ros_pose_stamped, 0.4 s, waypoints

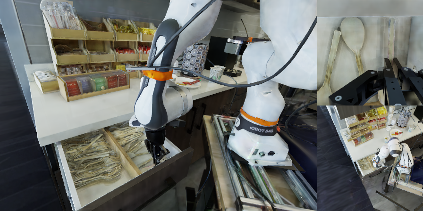R 328 80 -114, -15 12 -98, -71 68 19, 8. Camera 301 515 361, 9 -89 -46, -98 -15 9
pose: {position: {x: 0.3285, y: 0.0804, z: -0.1136}, orientation: {x: 0.393, y: -0.914, z: -0.086, w: 0.046}}
gripper: {position: 0.0082}

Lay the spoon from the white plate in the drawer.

pose: {position: {x: 0.3317, y: 0.0801, z: -0.1199}, orientation: {x: 0.393, y: -0.914, z: -0.085, w: 0.048}}
gripper: {position: 0.0005}
